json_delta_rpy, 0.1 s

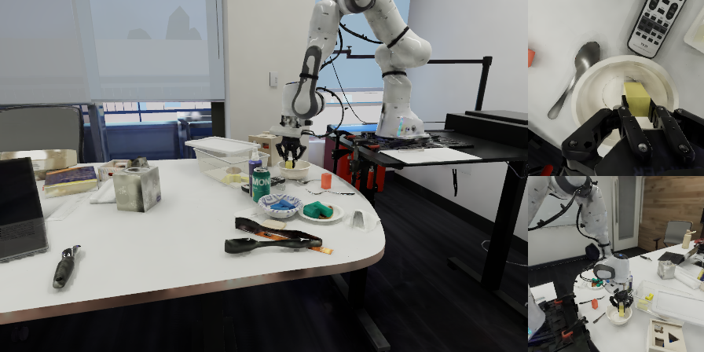R 448 -48 62, 1 -1 -100, 79 -61 2, 29. Camera 854 1323 476, -20 -93 -31, -98 21 0

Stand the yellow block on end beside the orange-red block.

{"arm": {"position": {"x": -4.4, "y": 5.2, "z": 20.7}, "rotation": {"roll": 0.0, "pitch": 0.0, "yaw": 0.7}, "grip": 0.00}}
